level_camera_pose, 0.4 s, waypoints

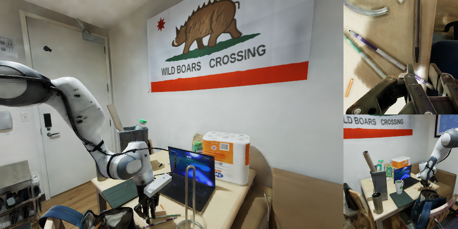R -103 526 552, 16 98 -13, -60 -1 -80, 29. Camera 582, 0 12 99, 100 2 0
R474632388516598487440499420029

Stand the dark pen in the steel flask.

R478639385516598487440499420028
